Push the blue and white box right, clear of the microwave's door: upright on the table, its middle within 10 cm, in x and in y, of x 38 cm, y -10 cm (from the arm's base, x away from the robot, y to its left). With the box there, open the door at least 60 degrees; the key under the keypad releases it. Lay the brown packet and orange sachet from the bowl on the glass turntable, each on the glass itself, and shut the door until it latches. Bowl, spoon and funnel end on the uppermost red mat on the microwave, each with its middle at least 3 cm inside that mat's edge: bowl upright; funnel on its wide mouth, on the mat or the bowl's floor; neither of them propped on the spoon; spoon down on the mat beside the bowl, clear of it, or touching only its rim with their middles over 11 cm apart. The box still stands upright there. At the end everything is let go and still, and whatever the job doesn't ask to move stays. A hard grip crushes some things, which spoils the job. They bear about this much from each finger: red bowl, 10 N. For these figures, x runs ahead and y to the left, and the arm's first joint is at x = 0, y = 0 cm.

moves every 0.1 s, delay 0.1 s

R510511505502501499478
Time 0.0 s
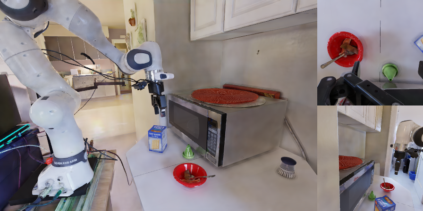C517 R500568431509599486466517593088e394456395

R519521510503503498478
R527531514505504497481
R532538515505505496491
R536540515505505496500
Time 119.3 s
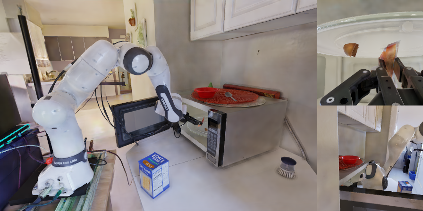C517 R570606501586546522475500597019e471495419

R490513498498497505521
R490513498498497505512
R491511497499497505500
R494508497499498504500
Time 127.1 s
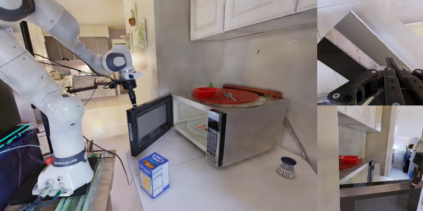C517 R465566468514599506478497598001e387459376

R533498467500497492500
R535498467500497492500
R538498468500496492500
R543498466499496491500
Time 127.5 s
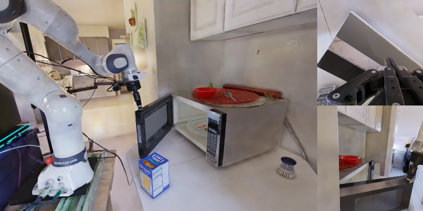C517 R474566459519598508476496597001e384460374

R536498471499497493500
R538498472499497493500
R541498473499496493500
R546499471499496492500
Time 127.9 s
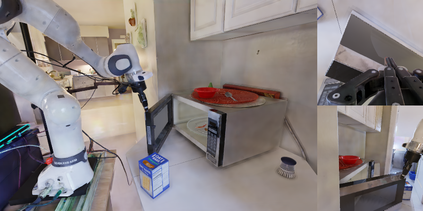C517 R484566452523597510474496596001e384461374

R539500476498497493500
R542502477498497494500
R545502479498496494500
R551502478498496493500
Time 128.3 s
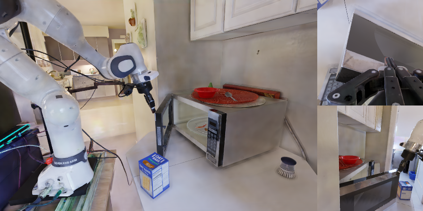C517 R494565446529595513471496596001e385460375

R546502482498497494500
R549501484497497494500
R553500485497496494500
R558500485497496494500
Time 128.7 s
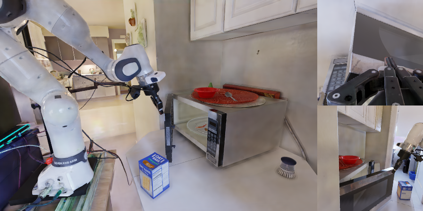C517 R504566441533593515469496595001e390458377

R551500486497497495500
R554501488497497495500
R556501490497496494500
R560501491498496494500
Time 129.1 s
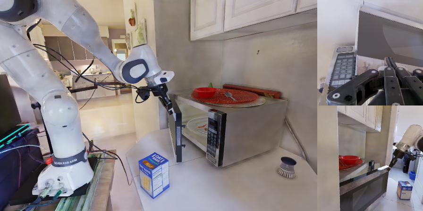C517 R516565438537591517467496594001e398457381

R551502494498496495500
R552502498499496496500
R554502503499496495500
R559501505499496495500
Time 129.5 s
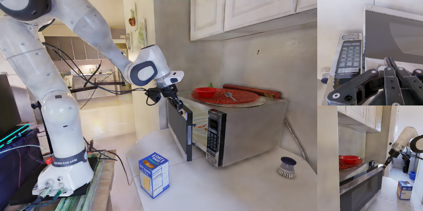C517 R528565435541589518464498593001e407456384

R551501505499497496500
R550501507498497496500
R546501509498497496500
R543500510498497496500
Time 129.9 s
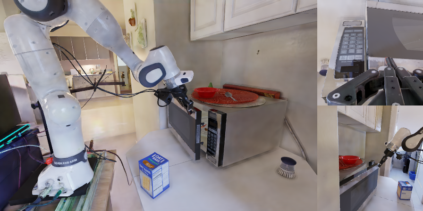C517 R540565436544588520463498593001e416456389

R539500509498498497500
R531501507498498498500
R528501506498499498500
R525501506498499498500
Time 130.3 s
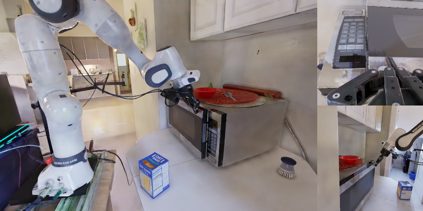C517 R547565438545587521462498592001e421457394

R523500506
R522500506
R521501506
R521501506
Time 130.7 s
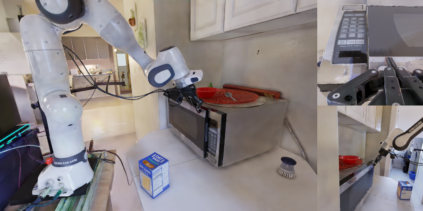C517 R551565438546587520462498592001e424457396

R523500507
R523499507498498499500
R522499506498498499500
R521499506497498499500
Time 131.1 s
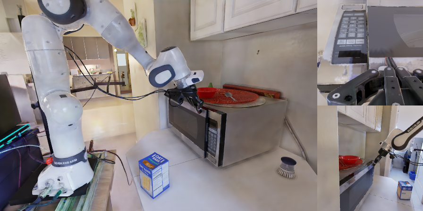C517 R551565439545587521462498592001e425457397

R520499506497499498500
R519499506497499498500
R519499506497499498500
R519499505498499498500
R519499505498499498500
R519499505498499498500
R519498505497499498500
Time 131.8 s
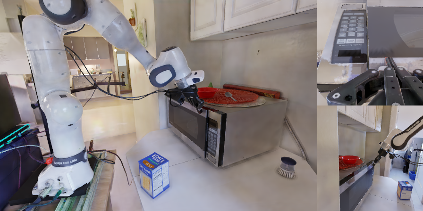C517 R552565439545587521461498592001e425458397

R519498505497499498500
R519498506497499498500
R519498505497499498500
R518498505497499498500
R518498505497499498500
R520498506497499498500
R521498507497499498500
R521498507497499498500
R521498506497499498500
R520498506498499498500
R520498506498499498500
R519498506
R519498506498499498500
R519498506
R519498506
R519498506
R519498506
R519498506
R519498506
R519498506
R519498506
R506492501498499498540
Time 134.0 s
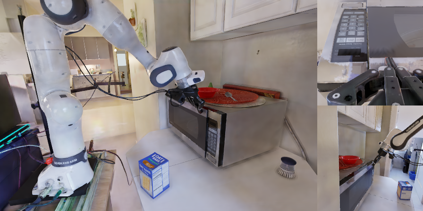C517 R553565439545587521461498592001e425458397

R493487495498499499540
R486483492498499498540
R483477492499500499540
R482473492499500499540
